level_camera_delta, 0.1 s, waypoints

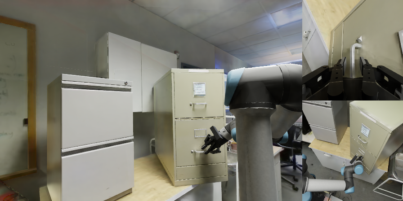R 342 300 954, -59 67 44, -12 -62 78, 28. Camera 539, 0 -3 100, 100 2 0

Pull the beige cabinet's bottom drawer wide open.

R494507501500499500501
